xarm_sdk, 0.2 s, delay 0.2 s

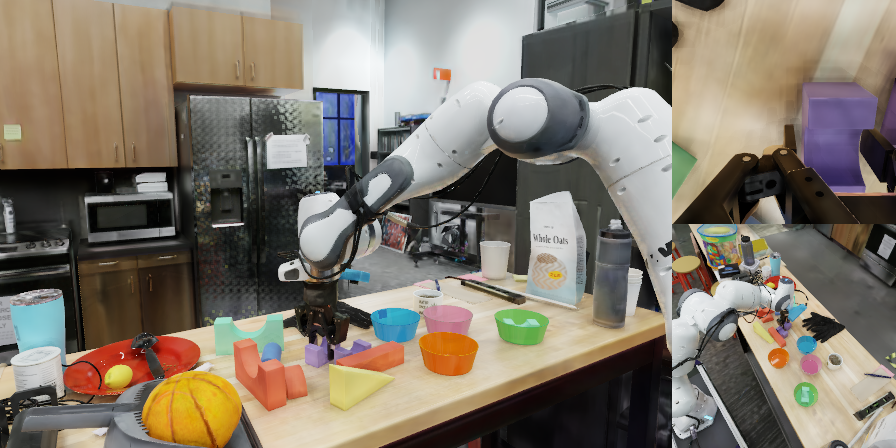R 654 99 18, 0 0 -100, -99 -16 0, 51. Camera -79 663 440, 76 -63 -15, -64 -77 -2
arm.set_servo_cartesian([654.3, 99.4, 17.8, 179.8, -0.1, -81.0])
arm.set_gripper_position(492)

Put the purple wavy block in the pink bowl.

arm.set_servo_cartesian([654.2, 99.2, 17.6, 179.8, -0.1, -81.0])
arm.set_gripper_position(100)
